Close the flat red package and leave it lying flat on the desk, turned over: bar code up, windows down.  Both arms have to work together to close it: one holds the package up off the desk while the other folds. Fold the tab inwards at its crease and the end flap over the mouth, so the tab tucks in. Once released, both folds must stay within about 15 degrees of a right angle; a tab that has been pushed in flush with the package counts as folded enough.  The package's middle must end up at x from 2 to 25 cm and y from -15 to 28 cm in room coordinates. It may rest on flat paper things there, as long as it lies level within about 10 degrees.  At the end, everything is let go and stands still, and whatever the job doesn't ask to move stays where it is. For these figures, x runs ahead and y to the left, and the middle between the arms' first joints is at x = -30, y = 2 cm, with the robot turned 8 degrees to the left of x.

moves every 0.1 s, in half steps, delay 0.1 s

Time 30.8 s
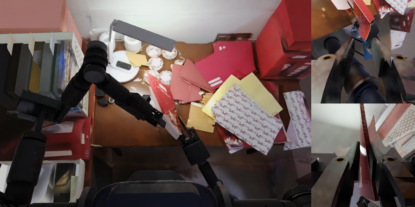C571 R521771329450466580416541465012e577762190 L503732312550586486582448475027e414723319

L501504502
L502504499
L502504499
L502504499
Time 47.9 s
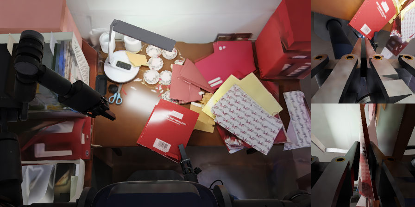C571 R526791303473499596495600500012e559733167 L463723315548587489584458535000e383718319

R500512497e510508500
R502516499e517516502
R496516498502500499490
R497514500 Le511504501
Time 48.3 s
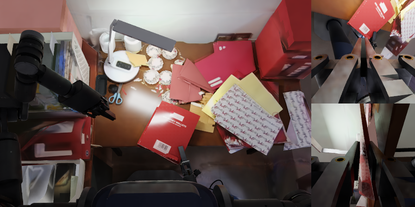C571 R526795302475500597498600500012e559734168 L463723315548587489584458535000e384718319

R498514501 Le513506500
R500512500
R500510500
R500510500
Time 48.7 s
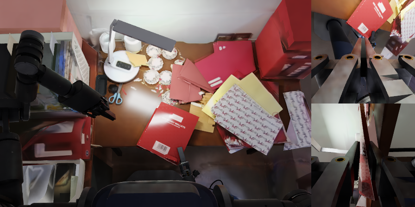C571 R525797302475500597498600500012e559735169 L463723315548587489584458535000e385719319

R500508500500502497490
R500508500
R500508500e507508502
R500506500e508508501
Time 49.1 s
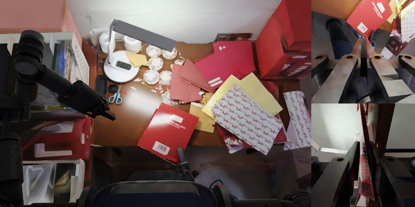C571 R526799302476500597499600500012e558736170 L463723315548587489584458535000e385719319

R497502500
R498504501
R501506502
R501504502
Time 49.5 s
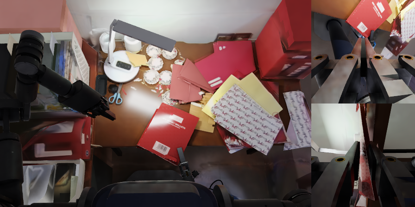C571 R525800302476500597499600500012e559737170 L463723315548587489584458535000e385719319

R500504500
R500506500
R500506500
R500504500 Le511504501
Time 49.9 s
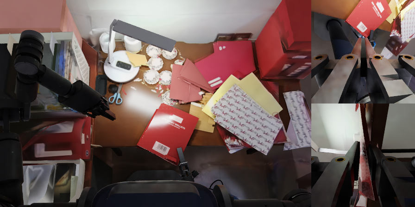C571 R525801302476500597499600500012e559738171 L463723315548587489584458535000e385719319

R500504500 Le513504500
R500504500
R500506500
R500506500
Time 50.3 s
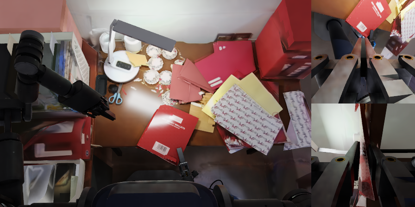C571 R525802302476500597499600500012e559738171 L463723315548587489584458535000e386720319

hold
hold
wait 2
R501500502500500500534
R501500502500500500534
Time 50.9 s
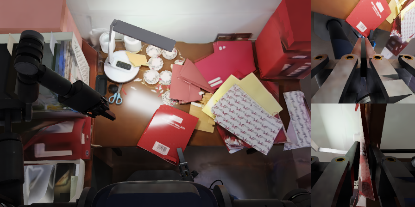C571 R525802302476499597499600501014e559739171 L463723315548587489584458535000e386720319

R500500500500500500529
R500500500500500500510
hold
hold
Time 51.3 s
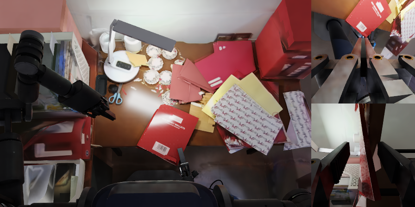C571 R525802302476499597499600500044e559739171 L463723315548587489584458535000e386720319

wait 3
R504500489
R511500478
R513500474
R513502474
R514502473
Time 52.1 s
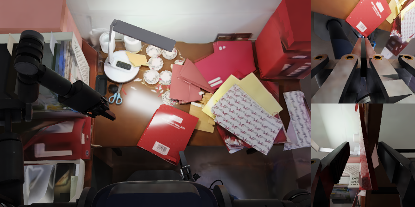C571 R527802298476499597499600500044e560737170 L463723315548587489584458535000e386720319

R509502480
R512498483
R516494482
R516496482e500486490
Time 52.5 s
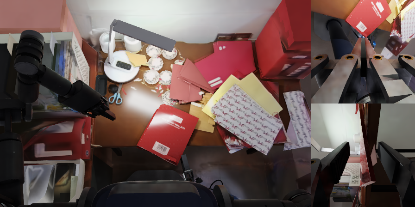C571 R530802294476500597499600500044e562736167 L463723315548587489584458535000e386720319

R514496483e496486493
R516496485
R513496484
R510498490
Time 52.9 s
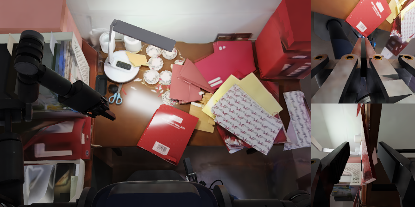C571 R533801291476500597499600500044e563733165 L463723315548587489584458535000e386720319

R514494491
R521486491
R522486489
R521486488
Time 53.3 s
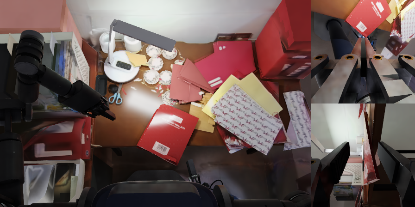C571 R536798289476499597499600501044e565731163 L463723315548587489584458535000e386720319

R522486489
R515490493
R505496496e492494499
Re488496502
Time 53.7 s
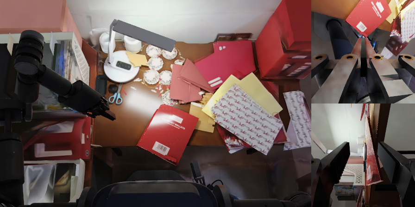C571 R540796288476499597499600500044e567729161 L463723315548587489584458535000e386720319

hold
hold
hold
hold
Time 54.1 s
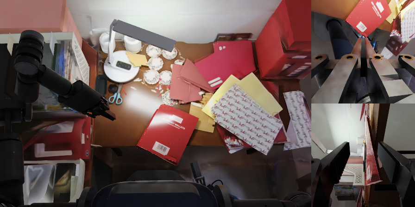C571 R540796288476500597499600500044e566729161 L463723315548587489584458535000e386720319

hold
hold
hold
hold
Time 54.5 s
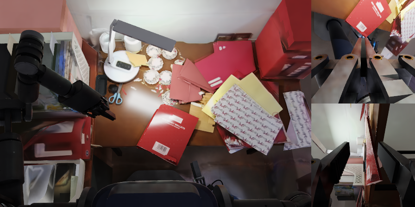C571 R540796288476500597499600500044e566729161 L463723315548587489584458535000e386720319

hold
hold
hold
hold
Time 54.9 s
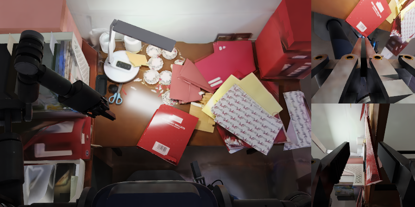C571 R540796288476500597499600500044e566729161 L463723315548587489584458535000e386720319

hold
hold
hold
hold
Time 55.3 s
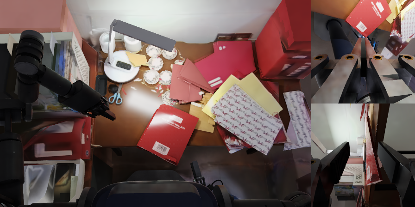C571 R540796288476500597499600500044e566729161 L463723315548587489584458535000e386720319

done
